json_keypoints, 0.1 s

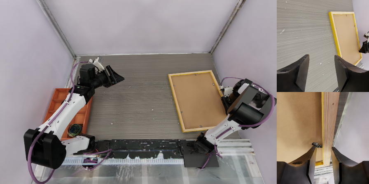R 201 -545 27, -1 -20 -98, 10 -97 20, 28. L 332 136 230, 69 -59 -42, -17 -69 70, 48. Camera -115 14 859, 50 2 -87, 0 -100 -2
{"right": {"points": [202.2, -520.5, 144.2, 199.0, -521.5, 21.9, 203.9, -567.8, 31.4]}, "left": {"points": [248.9, 206.9, 280.1, 326.0, 112.4, 254.0, 337.4, 159.2, 206.3]}}

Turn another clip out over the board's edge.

{"right": {"points": [199.7, -525.5, 137.2, 196.8, -529.6, 16.0, 200.2, -564.6, 22.3]}, "left": {"points": [249.0, 206.8, 280.1, 326.0, 112.3, 254.0, 337.4, 159.1, 206.3]}}
